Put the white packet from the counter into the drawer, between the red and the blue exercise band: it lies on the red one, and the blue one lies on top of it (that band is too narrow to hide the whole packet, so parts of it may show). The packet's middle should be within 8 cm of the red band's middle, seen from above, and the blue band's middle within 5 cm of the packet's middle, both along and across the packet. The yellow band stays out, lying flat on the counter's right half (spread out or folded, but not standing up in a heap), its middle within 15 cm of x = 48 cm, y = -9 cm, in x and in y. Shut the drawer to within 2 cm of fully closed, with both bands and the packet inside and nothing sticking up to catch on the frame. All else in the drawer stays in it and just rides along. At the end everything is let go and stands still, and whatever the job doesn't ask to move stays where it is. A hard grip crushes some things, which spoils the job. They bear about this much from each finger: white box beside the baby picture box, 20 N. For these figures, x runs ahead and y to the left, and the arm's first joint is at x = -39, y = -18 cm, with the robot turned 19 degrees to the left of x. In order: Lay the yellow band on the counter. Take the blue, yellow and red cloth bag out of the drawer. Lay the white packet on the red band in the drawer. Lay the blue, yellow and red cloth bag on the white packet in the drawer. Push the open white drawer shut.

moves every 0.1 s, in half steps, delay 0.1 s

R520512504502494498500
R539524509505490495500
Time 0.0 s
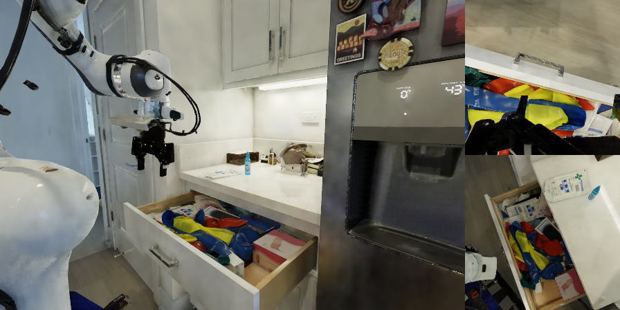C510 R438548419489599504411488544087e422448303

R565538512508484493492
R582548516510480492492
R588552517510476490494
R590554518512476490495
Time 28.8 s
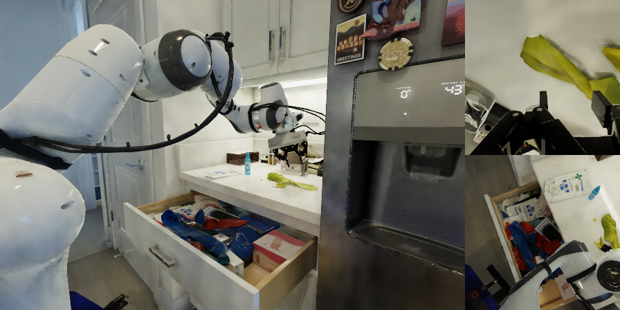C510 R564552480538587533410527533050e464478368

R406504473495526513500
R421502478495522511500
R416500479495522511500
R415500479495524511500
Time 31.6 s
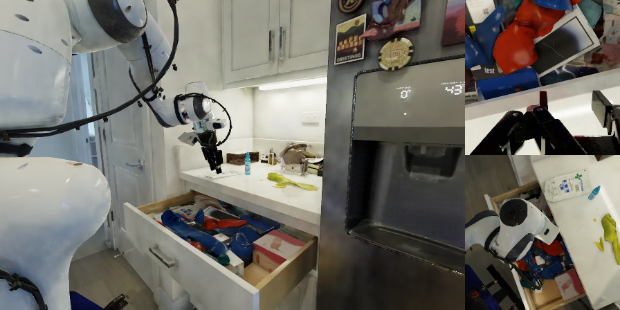C510 R481559476519597517450495587050e435459357

R426538494500530502500
R443530498500524500500
R442534502500524498500
R443540508502526498500
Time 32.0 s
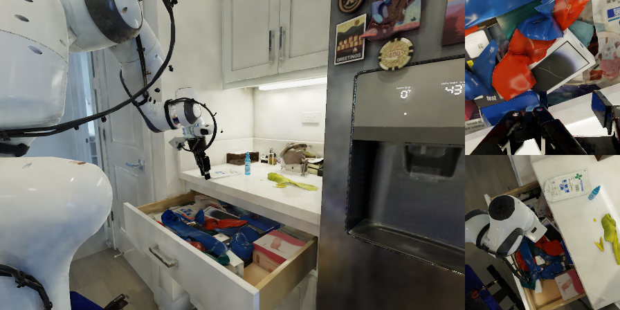C510 R471565475518597513462495592050e433459357

R436550510504528499500
R452542514502522498500
R449548515502524498500
R447550519503526497500
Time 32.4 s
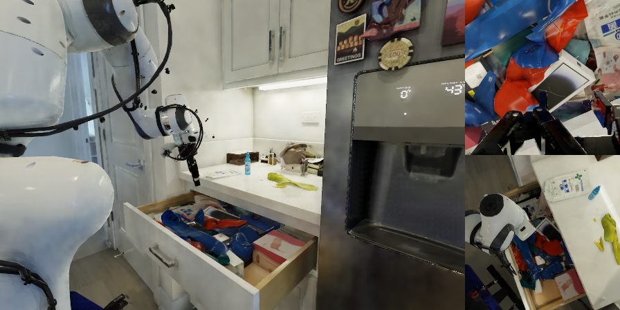C510 R462571474518598512473493596050e430460359

R438558519505530497500
R449546519503522497500
R453544518503520497500
R461540518503520497500
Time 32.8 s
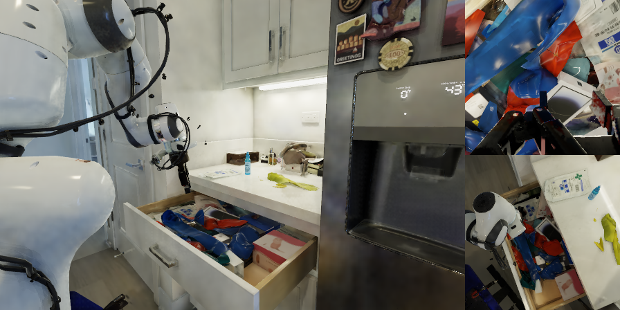C510 R453579474519598511485492599050e427462362

R463536518505520497500
R467534519503518497500
R471528518503514497500
R480522518503512497500
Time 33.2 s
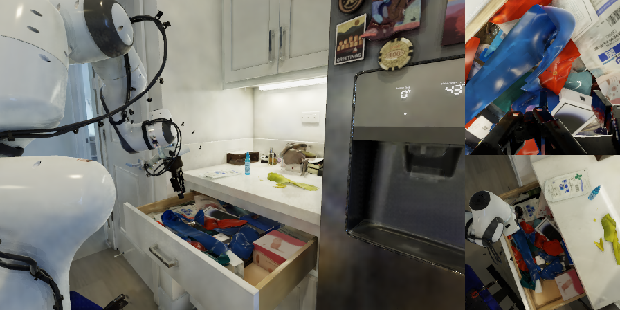C510 R447584474519598510493491599050e425463364

R485518519503510497500
R488514518503510497500
R488514518503508497500
R485514519503508497500
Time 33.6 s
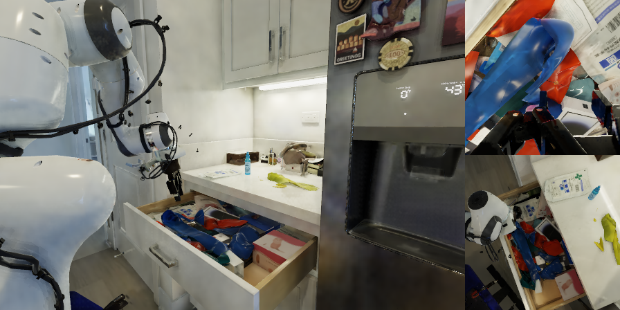C510 R445586474519598510497491600050e424464365

R485516519501508496500
R488514518501506496500
R492510519501506496500
R496506520
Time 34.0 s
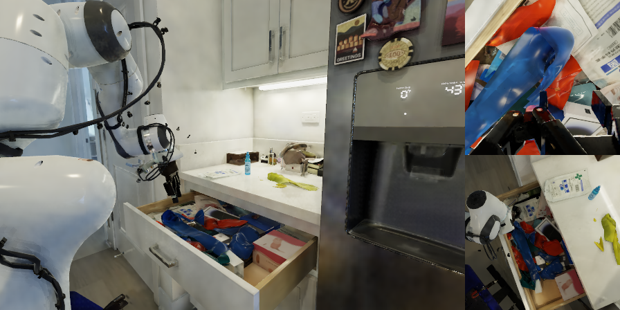C510 R443588474519598509500491600050e423465366

R500504520
R500502520
R500502520
R502502521
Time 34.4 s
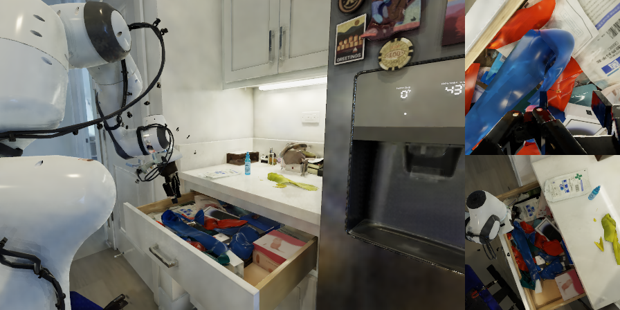C510 R442588474520598509501490600050e423465366

R502502519
R501502513
R501500504
hold
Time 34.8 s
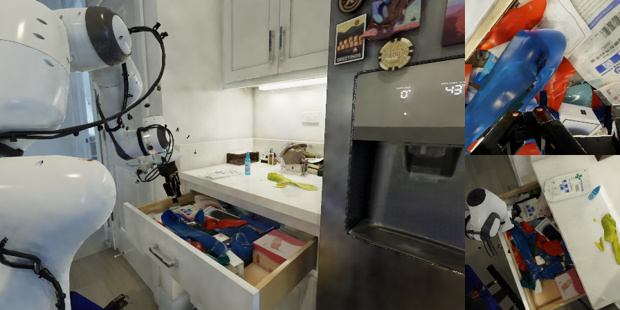C510 R442589477521597510501489599050e422466367

R501498496
R501496494
R501498494
R501498494
R501498494
R501498494
